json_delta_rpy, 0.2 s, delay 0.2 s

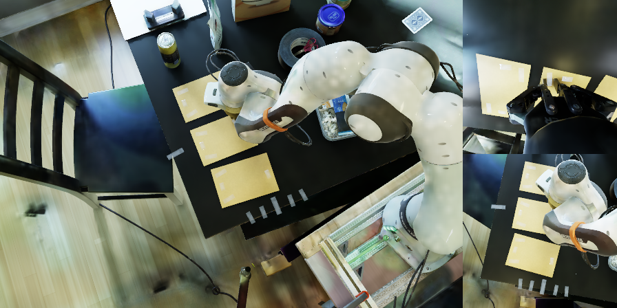R 548 238 18, -1 0 -100, -100 -6 1, 24. Camera 152 485 1383, 22 -12 -97, -54 -84 -1

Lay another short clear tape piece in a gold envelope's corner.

{"arm": {"position": {"x": -12.4, "y": 6.5, "z": 14.9}, "rotation": {"roll": 0.0, "pitch": -0.1, "yaw": 3.9}, "grip": 0.28}}
